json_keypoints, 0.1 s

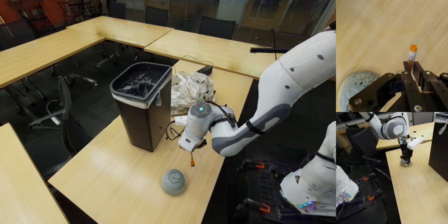R 508 -43 124, 4 -18 -98, -93 -37 3, 9. Camera 490 424 838, 20 -68 -70, -96 -27 -1
{"arm": {"points": [502.6, -21.6, 241.5, 521.4, -37.5, 123.1, 494.3, -48.4, 123.9]}}

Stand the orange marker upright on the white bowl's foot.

{"arm": {"points": [502.8, 31.1, 256.8, 529.8, -9.9, 146.9, 511.1, -17.2, 146.8]}}
